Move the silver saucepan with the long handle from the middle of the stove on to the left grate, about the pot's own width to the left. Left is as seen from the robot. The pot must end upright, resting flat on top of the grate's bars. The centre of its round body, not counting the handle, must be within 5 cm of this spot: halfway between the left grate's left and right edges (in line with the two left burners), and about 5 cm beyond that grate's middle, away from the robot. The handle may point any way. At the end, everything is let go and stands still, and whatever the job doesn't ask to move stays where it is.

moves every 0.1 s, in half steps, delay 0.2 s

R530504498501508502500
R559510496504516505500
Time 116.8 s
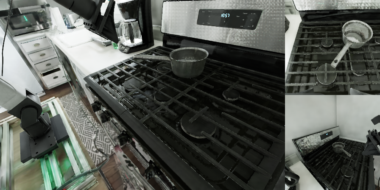C537 R472538381561566545559500419073

R585516492504524507492
R589530491504526513492
R581530491504526513500
R581526493506526513496
R583524493507528510495
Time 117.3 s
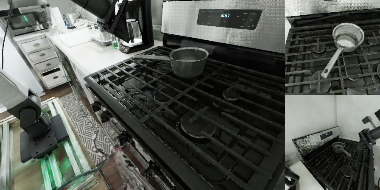C537 R486540379564567538548503413066

R581524493507528510500
R583530491505528511496
R586532488505530511494
R582534487505530511500
R583538485506530513496
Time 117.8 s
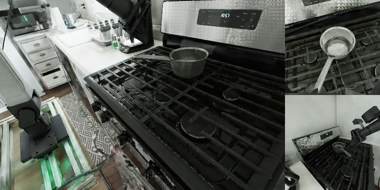C537 R503542379566568531535509407052

R585538486506532513494
R581540485504530513500
R579548484504532513496
R578550482504530513494
R574548481504530513500
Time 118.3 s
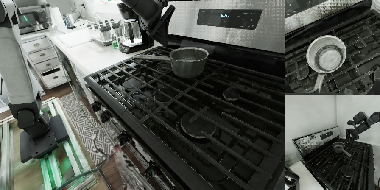C537 R518546378568570524520513403049

R551544483501524512500
R544542485501522510495
R538538487500518508495
R538540487502518508500
R533544484501518510500
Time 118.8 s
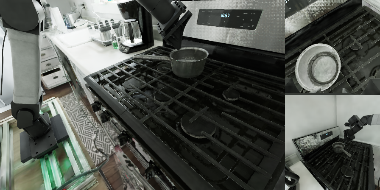C537 R529550377568572517507516402041

R527546484499516511500
R525544487499514511500
R521542486499512511500
R523540485498512509500
R523540485498512509500
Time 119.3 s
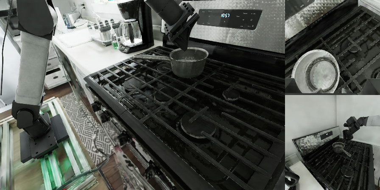C537 R535552377567573514501518402040

R519540486498512509500
R513540486498510509500
R506538486498508509500
R504536486498508509500
R504536486498508509500
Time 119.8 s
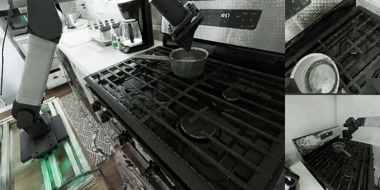C537 R538552377567573512498518402040

R505536488498506507500
R503532489498506507500
R502524493497504505500
R499514496
R498506499
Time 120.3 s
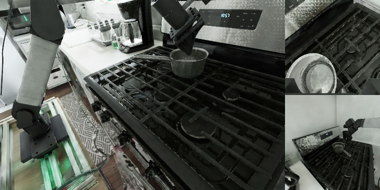C537 R538556375566574510495518402040

hold
hold
hold
hold
hold
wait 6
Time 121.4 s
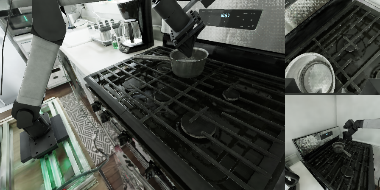C537 R538557375565575509494517402040

hold
R512520505
R521540507
R527556507
R524568505
R518564503498500507500
R513554502498500507500
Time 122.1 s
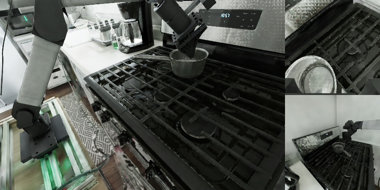C537 R541561376567574510494518402040

R515542502
R518532503
R518530503
R515530502
R516530504
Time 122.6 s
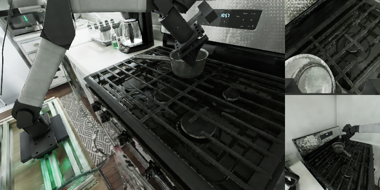C537 R543568376565576509494517402040

R513532502
R513532502
R511528501
R508524500
R508518500
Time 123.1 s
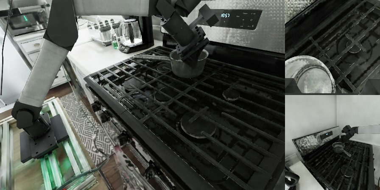C537 R544570377565575509494517402040

R508516500
R506516500
R508516500
R504516501
R504512499
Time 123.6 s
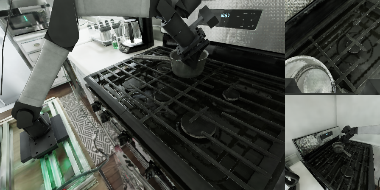C537 R544571377565575509494517402040

R504502499
R502494499
R502494501
R501494502
R501494502
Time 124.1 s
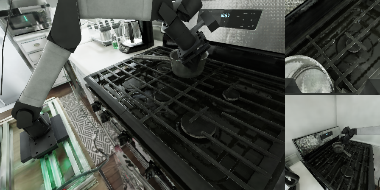C537 R545573377564576508493516402040

R501494502
R501494502
R501494502
R501494502
R501494502
R501494502501498498460
R501494502501498498460
R498496501500498500473
R496500501500500500494
R496498501500500500494
R496500499500500500494
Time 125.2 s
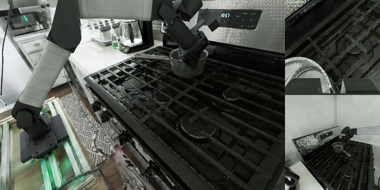C537 R545573377565575509494517402005

R496486501
R496472501
R491446505
R492422509
R504426513504500493495
R516438514504500486495
R521452515506500486495
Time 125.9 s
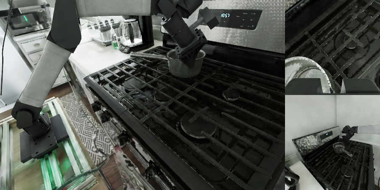C537 R541570375560579507493514401005

R518460513505500488495
R518460513507500488495
R518460513507502488495
R516464512505502490495
R513470511506502492495
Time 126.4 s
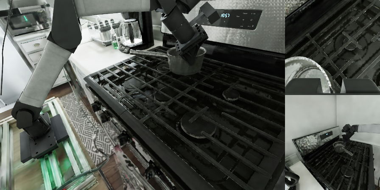C537 R542568375562579507493514401005

R507484509505502495495
R500502506
R495508504
R494508502
R494508502
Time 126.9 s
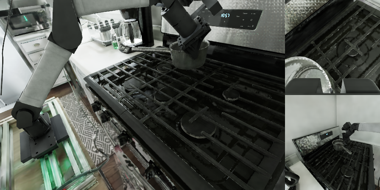C537 R545563376566575508493517402005

R494508500
R496506499
R496504499
R499496498
R499496498
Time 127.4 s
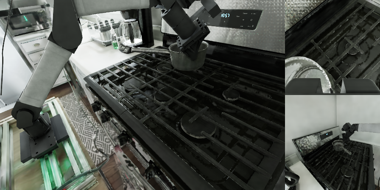C537 R544564377565576508493517402005

R500494500
R500494500
R478492517
R456490534
R432484546
R425456559503498495495
R433432557505500488495
R433438550505500488495
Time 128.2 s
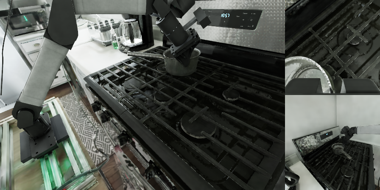C537 R535570383561579507493514401005

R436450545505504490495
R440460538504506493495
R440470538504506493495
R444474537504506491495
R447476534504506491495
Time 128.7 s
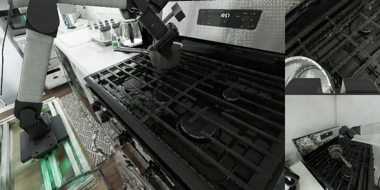C537 R521568395562578509495515401005

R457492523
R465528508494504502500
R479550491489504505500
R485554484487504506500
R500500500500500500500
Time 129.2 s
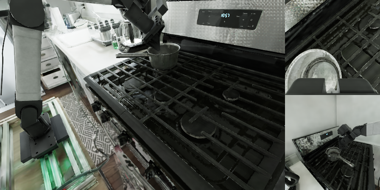C537 R514562403567573513495521402000

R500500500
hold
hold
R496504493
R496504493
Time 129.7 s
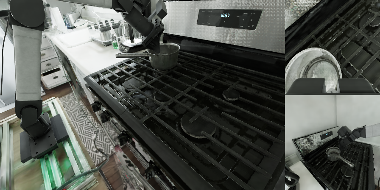C537 R514564404568573512494522403000

R499488490494494508500
R501472487492490515500
R517460487492484517528
R537468485494482516528
R537512477489484520536
R531548479488486522515
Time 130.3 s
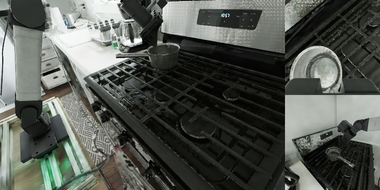C537 R512554403562577515498521402016

R523558485487486520507
R518550491490486517500
R517538493493490512500
R517534493494494508500
R515536494493496506500
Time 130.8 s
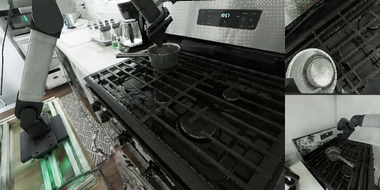C537 R515554399553583516503517402041

R510542493494498508500
R510544493494498508500
R512544492494500508500
R510538493493500506500
R507526494495500504500
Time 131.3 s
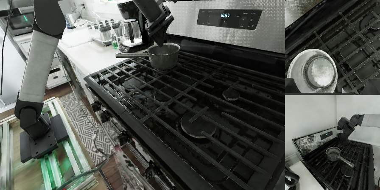C537 R516555399552584516504517402041

R503506497
R501494498
R500494500
R500496500
R500496500
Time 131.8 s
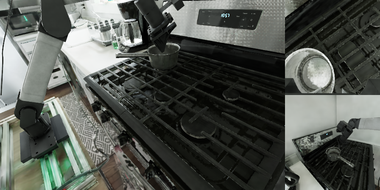C537 R517559399550585515504515401041

R500496500
R500496500
R500496500
R500496500
R500496500
R500496500
R509518502
R518538503
R521554502
R511570495496500507500
R507576496495500510500
R503576497493500512500
R500570500495498510500
